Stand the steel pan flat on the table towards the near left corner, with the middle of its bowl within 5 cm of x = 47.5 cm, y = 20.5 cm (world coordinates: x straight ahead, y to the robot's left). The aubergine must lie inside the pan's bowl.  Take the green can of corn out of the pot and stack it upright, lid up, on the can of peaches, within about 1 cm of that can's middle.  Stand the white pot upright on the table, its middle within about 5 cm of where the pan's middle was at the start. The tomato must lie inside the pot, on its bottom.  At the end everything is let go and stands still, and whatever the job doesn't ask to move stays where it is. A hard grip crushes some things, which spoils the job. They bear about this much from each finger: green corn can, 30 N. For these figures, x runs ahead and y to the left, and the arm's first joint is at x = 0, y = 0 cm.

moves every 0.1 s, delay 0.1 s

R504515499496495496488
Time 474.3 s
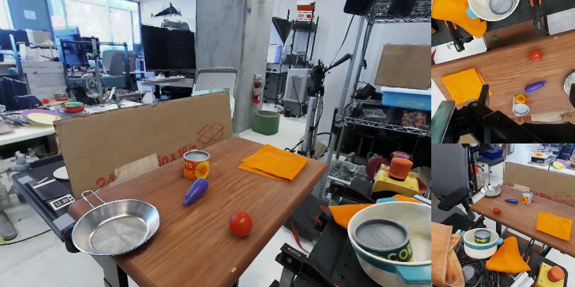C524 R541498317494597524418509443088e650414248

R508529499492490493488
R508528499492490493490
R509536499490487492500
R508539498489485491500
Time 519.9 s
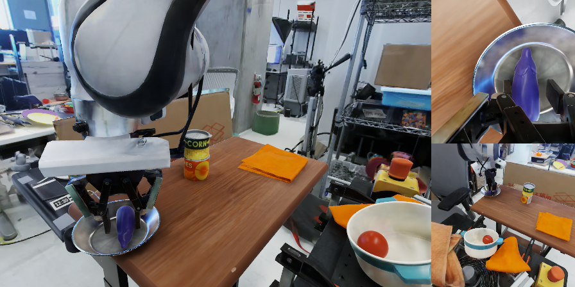C524 R465578330500600500404500473044e554439310

R502499499
R502500498
R502501498
R502501498
R502501499
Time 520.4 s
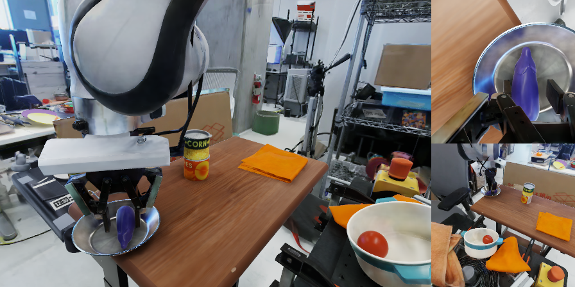C524 R465577330500600500404500473044e554438310

R501500499
hold
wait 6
R499480500
R499459500
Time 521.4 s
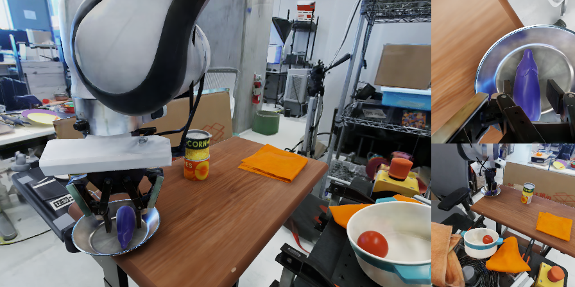C524 R465577329501600500404500473044e555437310

R491457507500492501500
R486462513500484500500
R479477520499478499500
R473491526499476499500
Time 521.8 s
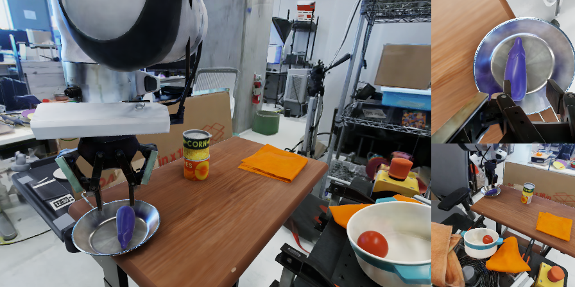C524 R462566331499600500407499464044e557433309

R477501522499482499500
R474508521500483499507
R473511519500483498507
R472511518500483498505
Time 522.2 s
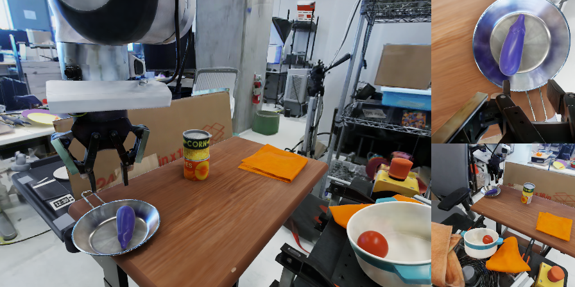C524 R458562336499600500416499446049e557435312

R476510515500488499500
R478510515500490499500
R481510514500491499500
R482509513500492499500
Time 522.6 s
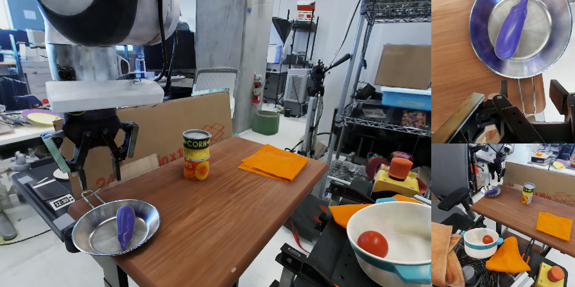C524 R453563339499600500424499435051e555440314

R483509513500493499500
R485509512500493499500
R485509512500493499500
R486509512500493499500
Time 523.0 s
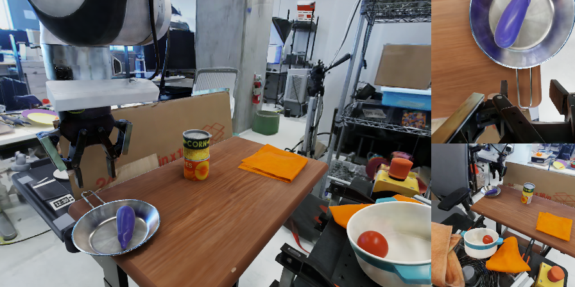C524 R450563342499600500429499430051e553443315

R487509510500495499500
R490509509500497499500
R492508507
R494508506
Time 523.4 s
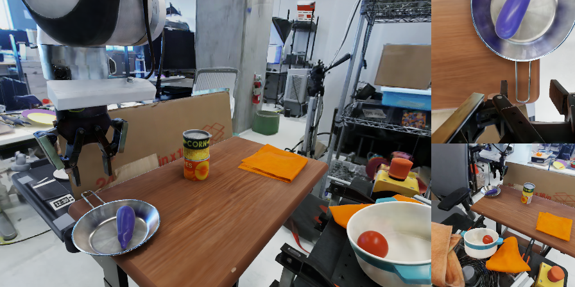C524 R448563343499600500432499427051e552446316

R495508505
R495508505
R495507505
R495505504
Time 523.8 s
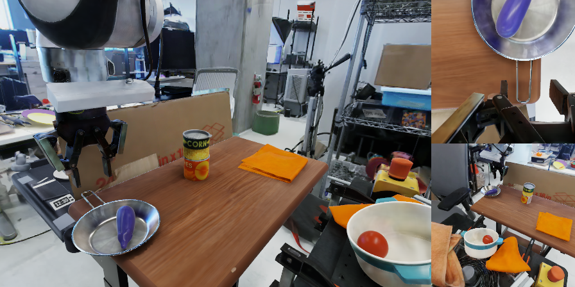C524 R447564344500600500433500426051e552447316

R496502502
R498499501
R500497499
R501497499
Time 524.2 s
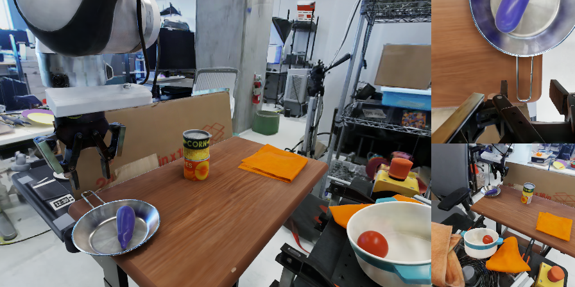C524 R446566345500600500432500426051e551450317

R502498499
R502499499
R503499499
R503499499
R503499499
R503499499
R503499499
R502509500
R502517500
R500523500500499500500
R498521502
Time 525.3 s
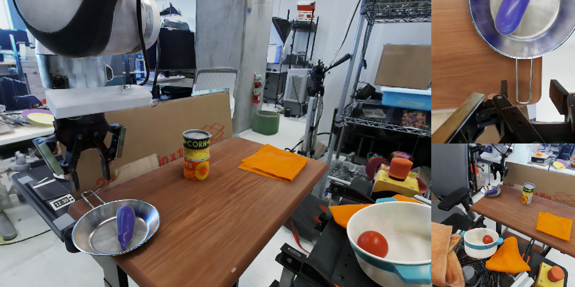C524 R447567344501600499433500426051e551450317

R496522503
R493520504
R491519505
R490518506501499503500
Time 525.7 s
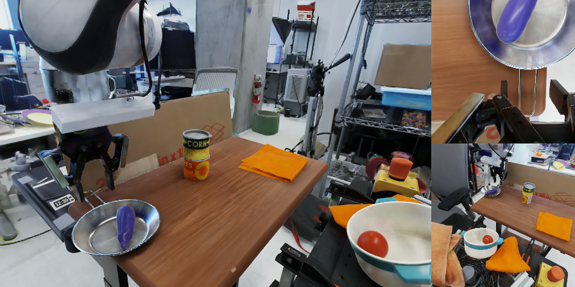C524 R448572343502600498433500426051e550452317

R490517506501499503500
R489516506502499503500
R489516506502500503500
R488514506502500503500
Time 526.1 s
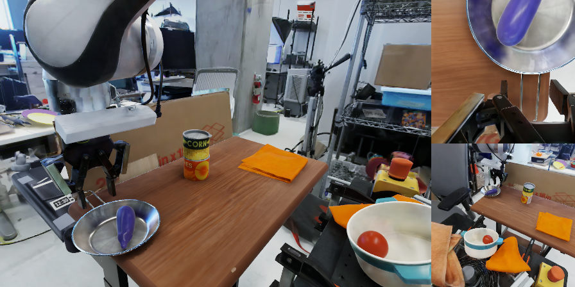C524 R449575343502600498434500425051e549454317

R488511506
R488509506
R488507506
R489506506
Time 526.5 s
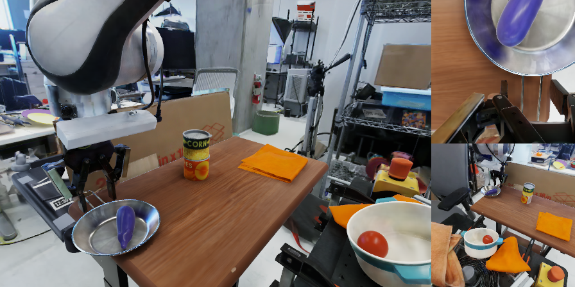C524 R448577343502600498434500425051e549455318

R491506505
R494505502
R496503501500500500460
R498501500500500500460
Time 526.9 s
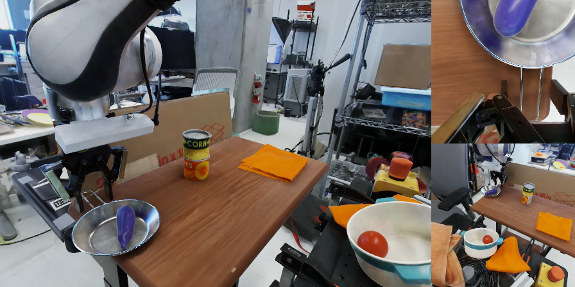C524 R446578345500600500434500425050e548457317

R500499500500500500460
R502498500500500499461
R502498500499500499471
R502498499499500499477
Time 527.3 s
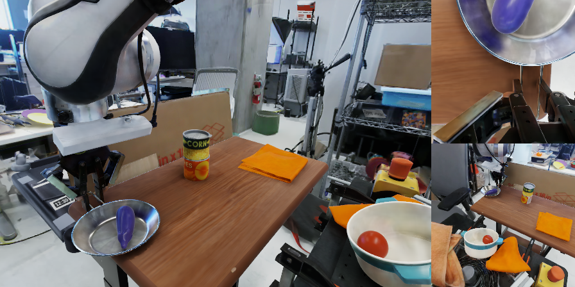C524 R445578345499600500434500425023e548458317

R502498499499500499478
R503499499499500499478
R503499499
R502498499
R501498499
R501498499
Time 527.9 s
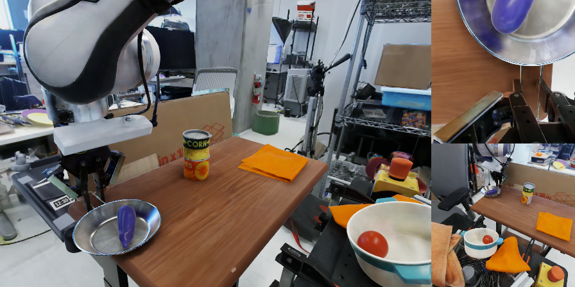C524 R446578345500600500434500425023e548458317

hold
hold
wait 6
R501479499
R501459499
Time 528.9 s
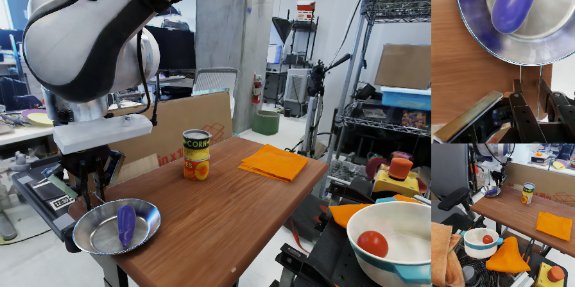C524 R445578345500600500434500425023e548457317

R516459499500503500490
R533466498500507500490
R548480497500510499490
R557493496501512499490
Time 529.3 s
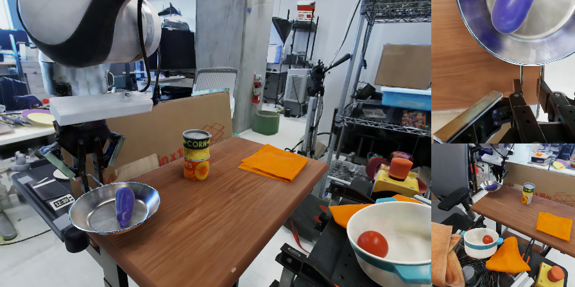C524 R447568345500600499432499426023e551450317

R560499496501513500490
R560502495502514501490
R560502496502514501490
R560502496502515501490
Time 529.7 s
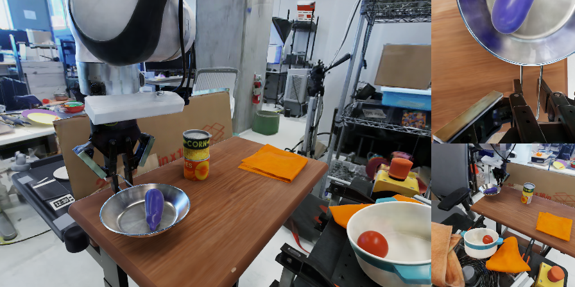C524 R462569345501600498426500433023e557440318

R557501496502515502490
R542499497502511502490
R536502497502510502490
R529504498502510502490
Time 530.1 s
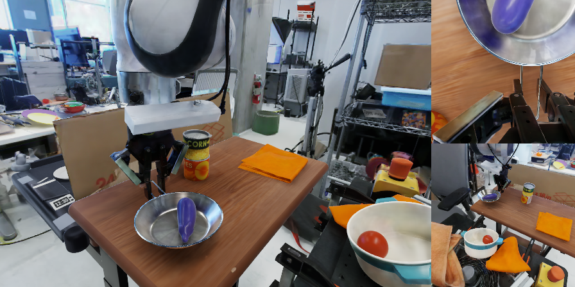C524 R476571344502600498419500441023e562432317

R526506498502510502490
R522507499502509502490
R518505499502508503490
R514503500502507503490
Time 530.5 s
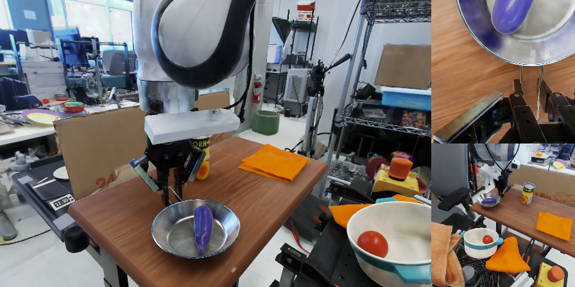C524 R484574344502600498415501447023e564430317

R511501500502506503490
R507501501502505502490
R503503501502505502490
R500504501502504502490
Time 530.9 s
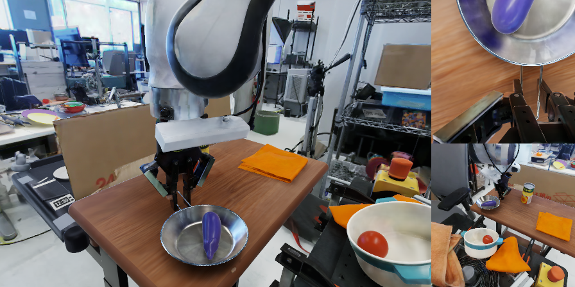C524 R487576343502600498414501449023e565429317

R499506501502503503490
R497505501503503503490
R497504501502503503490
R496503501502503502490
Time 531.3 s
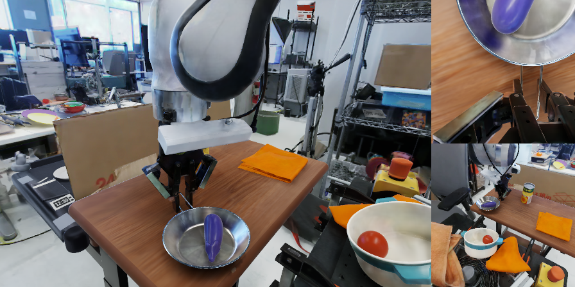C524 R488577343502600498413500450023e565429317

R496503502502503502490
R496502502502503502490
R496502502502503502490
R496503501502502502520
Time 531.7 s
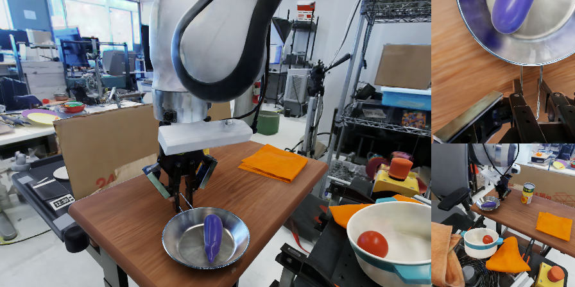C524 R488577343501600498413500451023e565429317

R497503500502501501520
R498503500501500500520
R499502500501500500512
hold
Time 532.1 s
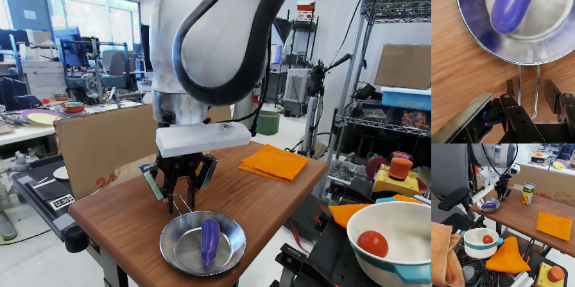C524 R487577343500600499412499452041e564429317

R500501502
R501501502
hold
hold
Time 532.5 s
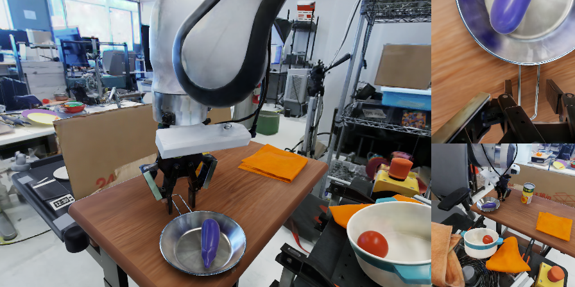C524 R487577344500600499412499453042e564430316

hold
hold
R500479500
R500458500
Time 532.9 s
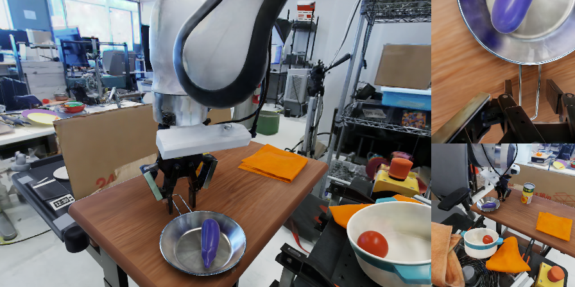C524 R487577344500600500412500452042e565429316

R513454492499500497500
R529456483498501494500
R543465473496501491500
R540476475496502492500
